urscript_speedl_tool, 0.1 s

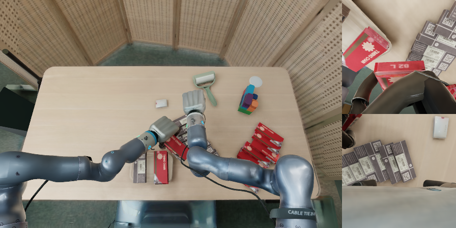R 79 715 289, -13 99 0, -15 -2 99, 70, tips -21 85 127, -37 142 137, -41 83 88, -49 72 69, -62 80 53. L -9 751 170, 27 89 -36, 67 10 74, 58, tips 16 84 125, 31 131 140, 31 77 82, 45 70 68, 61 81 61. Camera 897, 0 93 36, 100 0 0

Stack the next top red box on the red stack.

speedl(in_tool([-0.003, 0.080, 0.246, 0.48, -0.55, -0.97]), a=5) # right
rq_move(63) # right
set_thumb([0.000, 0.000, 0.000]) # right
set_index([0.000, 0.000, 0.000]) # right
set_middle([0.000, 0.000, 0.000]) # right
set_ring([0.000, 0.000, 0.000]) # right
set_little([0.000, 0.000, 0.000]) # right
speedl(in_tool([-0.029, -0.081, 0.043, 0.55, 0.11, 0.99]), a=5) # left
rq_move(183) # left
set_thumb([0.000, 0.000, 0.000]) # left
set_index([0.000, 0.000, 0.000]) # left
set_middle([0.000, 0.000, 0.000]) # left
set_ring([0.000, 0.000, 0.000]) # left
set_little([0.000, 0.000, 0.000]) # left
